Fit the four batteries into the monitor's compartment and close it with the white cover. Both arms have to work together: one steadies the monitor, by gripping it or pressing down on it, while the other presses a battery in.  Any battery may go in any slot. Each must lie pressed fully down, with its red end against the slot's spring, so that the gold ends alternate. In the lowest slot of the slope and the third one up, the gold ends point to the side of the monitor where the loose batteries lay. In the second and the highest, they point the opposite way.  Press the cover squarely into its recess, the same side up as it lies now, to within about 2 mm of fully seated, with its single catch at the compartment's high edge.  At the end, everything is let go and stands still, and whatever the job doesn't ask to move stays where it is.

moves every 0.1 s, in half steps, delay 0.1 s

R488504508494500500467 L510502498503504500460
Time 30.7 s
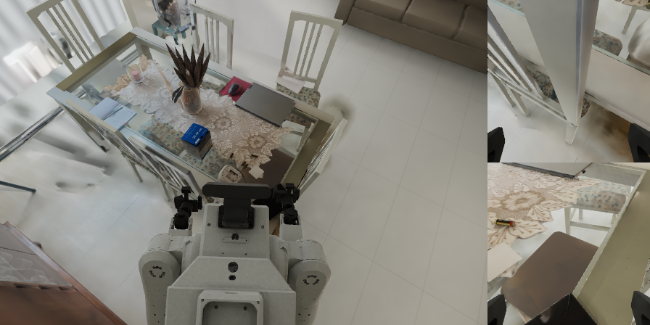C562 R565813387500537593600502499089e556799229 L440812369499563578600501500089e442791219

R474504520493498502466 L522506496504510498460
R457506534487496502479 L535506493508518499460
R442502548485496502500 L545510491508522499460
R451496545487498502500 L538510490508520499461
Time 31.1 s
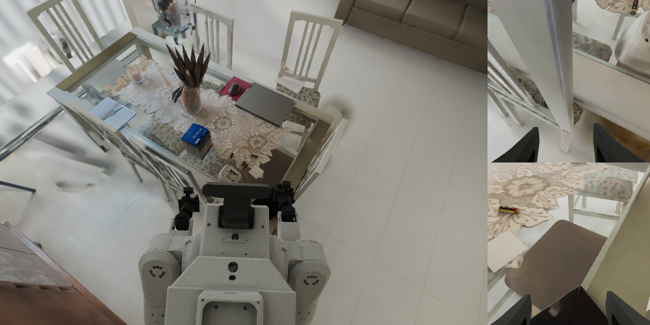C562 R558818391497547588600502502055e555801234 L446812370508558581600499491024e438790217

R449496546487496502500e500522564 L538508493508520499476
R445504545483496501500e503522569 L543506493511522499500
R442508545483494501500 L546506493510522498500
R444498552486496501500 L542508497508520499500
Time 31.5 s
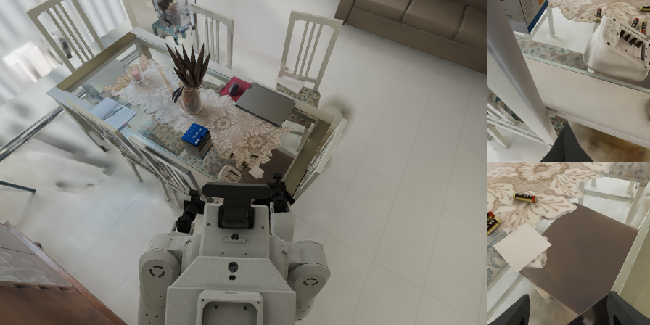C562 R548821398495558581600503504055e553805246 L454812369520551584597499477000e431788216

R440498551485496502500 L544506504511520499500
R437498548485494505500 L544506507511520499500
R438500550483496504500e583514596 L540508524508516499500e468516533
R440502551483496501500e650506617 L540510540506514500500e478528550
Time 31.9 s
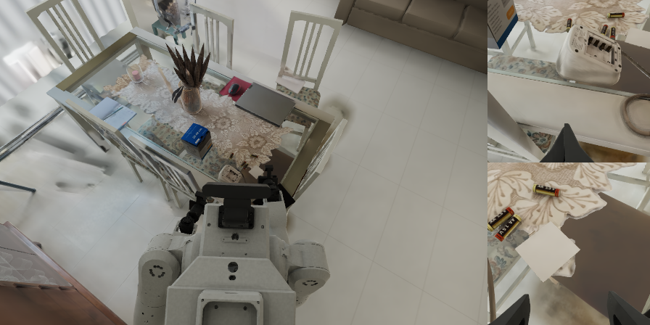C562 R537822406492566574600507505055e554808260 L463814371531545584594500465000e426789219

R440510548480492499500e682498638 L536506547507512501500
R444516558478494494500e651490653 L535504554507510498500
R436518564476494495500e610486660 L538510560504508498500
R432514566477492496500e567482651 L538512560504506498500
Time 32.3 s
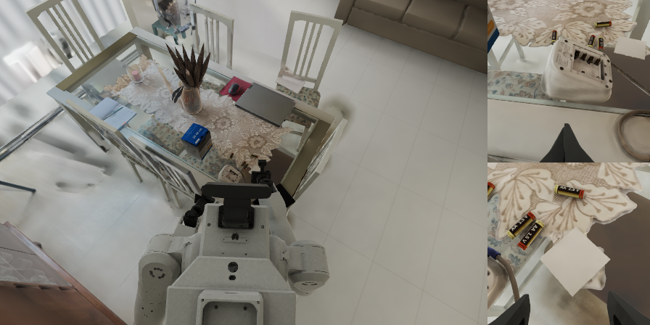C562 R528824412488573568599509508055e567808275 L470816381538542583591500459000e425795230

R428512567480494496500e528482641 L536506563504506498500
R425510570484494497500e502482632 L538508563504508498500
R429506566487496497500e484482613 L537508558504508498500
R429502563489496498500e470482601 L522506557504506498500
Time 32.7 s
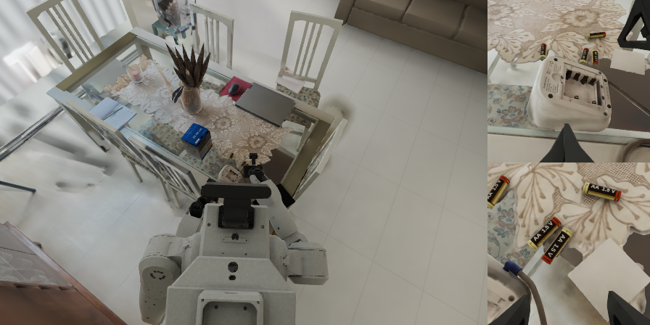C562 R516829421488581558599508510055e571806295 L477818393542539582589499455000e427801242

R430496559492496501500 L512508553
R438496550493498502500 L507512546503504500500
R437498548490498502500 L496510541
R434504546489496501500e464474575 L484510539
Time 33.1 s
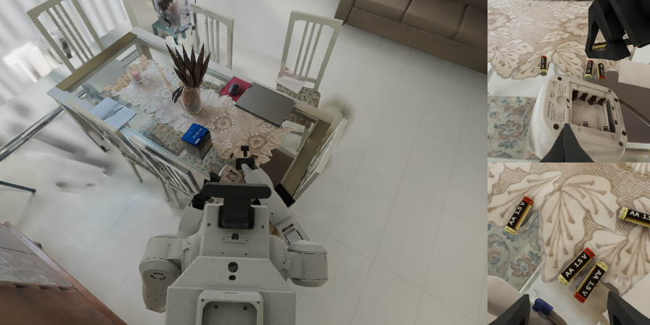C562 R505831431487584552599509510055e565802310 L478819403544537582588500452000e428804252

R441504544492496501500 L481510534
R455494546497498500500 L482508524
R460496537497500503500 L492506512
R467502529e495478546 L498504506
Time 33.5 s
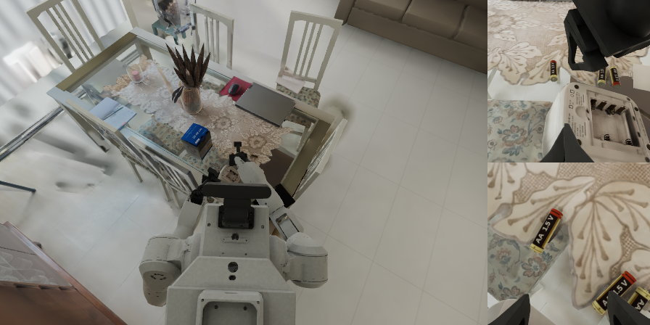C562 R497834437487587547599509511055e560799319 L475820408544537582588500453000e427805257

R468502522499498502500e507476543 L499506504
R479496518 L500504503
R497492524
R494498519 L503502497
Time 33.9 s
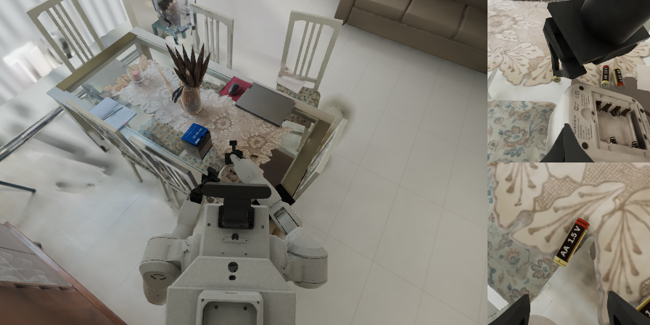C562 R492836440485588545599510512055e560796326 L474821409544537582588500453000e427805258

R488504514e518482529 L503502497
R488502514500500503500e524480534 L503502497
R494492513 L500502497
R510488519
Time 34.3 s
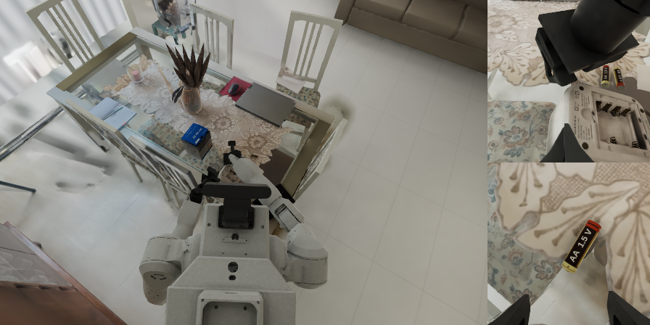C562 R489838441484588544598512513055e562794329 L474821409544537582588500452000e427805259

R505496512
R499498507e515486519
R496494505e514488517
R502490507
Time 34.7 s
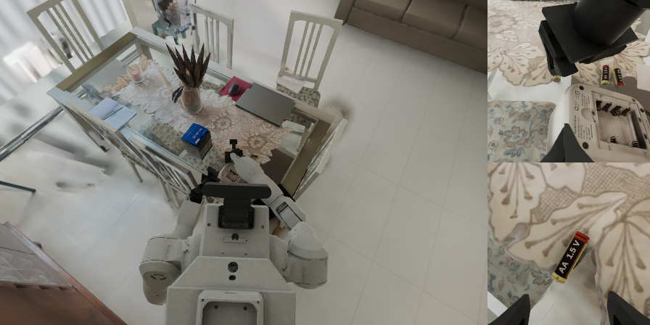C562 R490839441484588544598512513055e563793331 L474821409544537582588500452000e427805259

R504486511
R498488506
R495492503
R497494503
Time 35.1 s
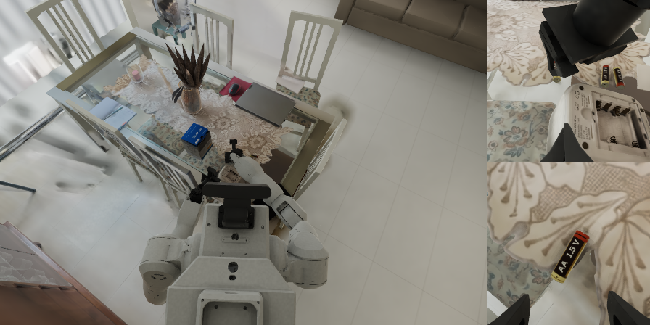C562 R491838442484588545599511512055e565792332 L474821409544537582588500452000e427805259

R497494503
hold
hold
hold
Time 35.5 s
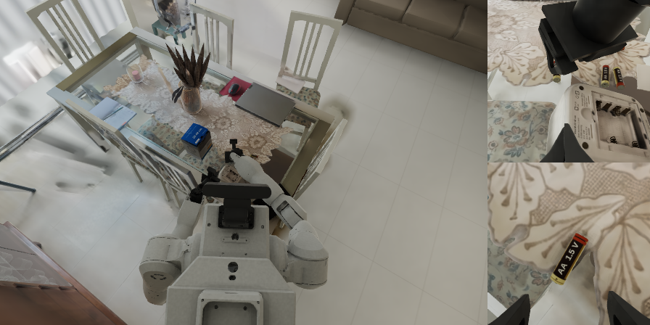C562 R491838443484588545599511512055e564792332 L474821409544537582588500452000e427805258

hold
R496514510498500499487 L507512495
R494528519500500497487 L515524492499498502500
R495536527500500497492 L516536490
R489534522e495478530 L515536492
